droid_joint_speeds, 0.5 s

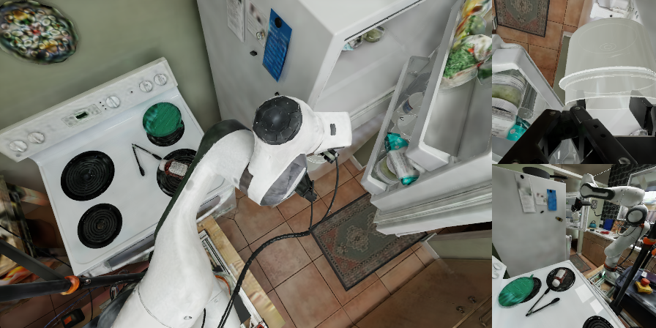R joints 0 -27 16 -103 -2 109 8, 156 -491 497, -1 -52 -86, 99 12 -9, 51. Camera 50 -181 1073, 28 -20 -94, -59 -81 0

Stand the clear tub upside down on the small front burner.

[0.11, -0.03, 0.02, -0.15, 0.09, -0.09, -0.06, 0.00]
